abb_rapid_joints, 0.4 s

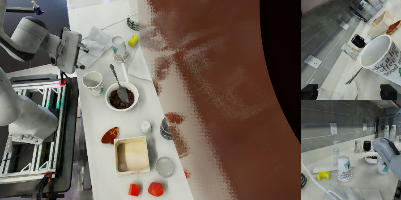R joints 32 2 47 -159 -72 94 -99, 237 235 142, 88 -44 -20, -41 -44 -80, 77. Camera 494 -353 844, 4 45 -89, 100 -8 0
MoveAbsJ [32.1,2.0,46.9,-158.6,-72.0,94.3,-99.2], vmax, fine, tool0;
g_MoveTo 76.9;

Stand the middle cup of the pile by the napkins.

MoveAbsJ [28.6,-5.2,45.9,-157.2,-85.2,103.4,-44.3], vmax, fine, tool0;
g_MoveTo 68.3;
